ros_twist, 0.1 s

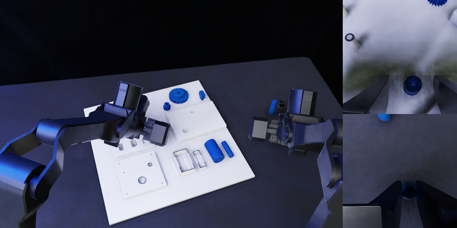R 378 -383 28, 61 -22 -76, -33 -94 0, 10. L 461 -4 23, 57 -32 -76, -49 -87 0, 35. Camera -109 -10 734, 65 -8 -76, -14 -99 -1

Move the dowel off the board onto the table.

right_twist: {linear: {x: 0.000, y: 0.000, z: 0.000}, angular: {x: 0.00, y: 0.00, z: 0.00}}
right_gripper: {position: 0.006}
left_twist: {linear: {x: 0.000, y: 0.000, z: 0.000}, angular: {x: 0.00, y: 0.00, z: 0.00}}
left_gripper: {position: 0.035}
